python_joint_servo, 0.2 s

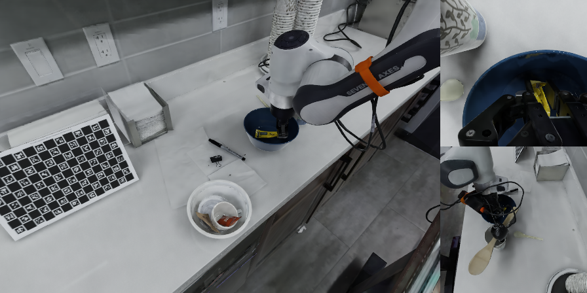R joints 28 20 -14 -120 -15 138 -17, 569 102 30, 5 -24 -97, -70 69 -21, 23. Camera 256 618 570, 53 -43 -73, -63 -78 1
arm.servo_j([0.495, 0.349, -0.251, -2.099, -0.266, 2.410, -0.301])
arm.gripper.move(0.023)

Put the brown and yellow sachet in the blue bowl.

arm.servo_j([0.496, 0.348, -0.249, -2.097, -0.264, 2.401, -0.302])
arm.gripper.move(0.000)
